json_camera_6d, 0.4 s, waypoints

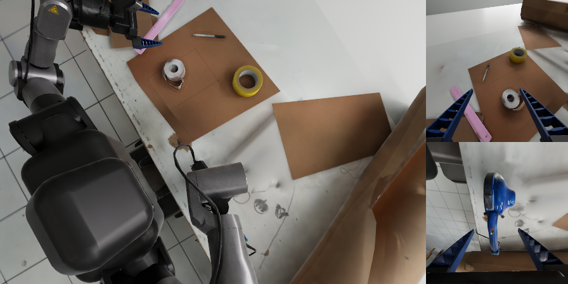R 17 188 717, 3 36 93, 81 -55 19, 101. L -187 -380 736, 81 -7 58, 14 99 -7, 101. Camera 933, 0 -7 -100
{"right": {"position": [0.017, 0.188, 0.717], "rotation": [-0.584, -0.750, 0.310, 0.811, -0.553, 0.191], "gripper": 0.101}, "left": {"position": [-0.187, -0.380, 0.736], "rotation": [0.569, -0.144, -0.810, 0.143, 0.987, -0.075], "gripper": 0.101}}

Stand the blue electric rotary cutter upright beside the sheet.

{"right": {"position": [0.022, 0.183, 0.705], "rotation": [-0.582, -0.753, 0.307, 0.813, -0.553, 0.185], "gripper": 0.101}, "left": {"position": [-0.187, -0.380, 0.736], "rotation": [0.569, -0.144, -0.810, 0.143, 0.987, -0.075], "gripper": 0.101}}
